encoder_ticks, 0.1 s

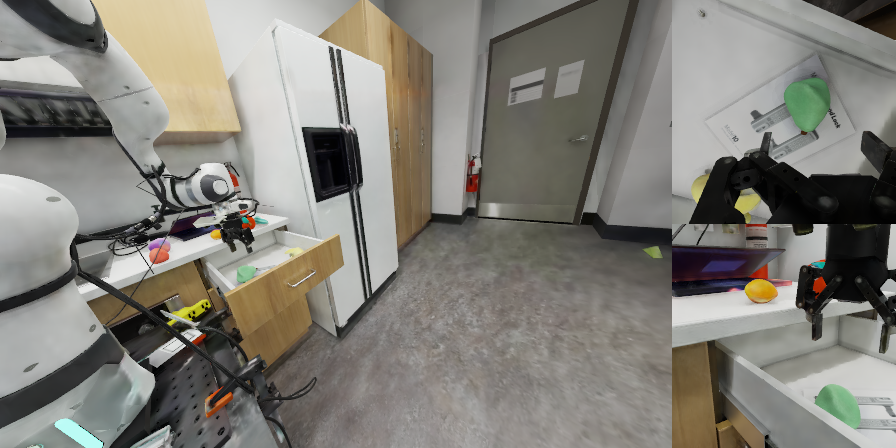R joints 43 14 2 -138 -1 152 22, 352 351 163, 0 0 -100, -41 91 0, 89. Camera 193 -447 452, 62 72 -31, 72 -68 -15
2536,2207,2068,475,2031,3783,2296,89

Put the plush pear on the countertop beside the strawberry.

2541,2220,2067,469,2030,3800,2300,89
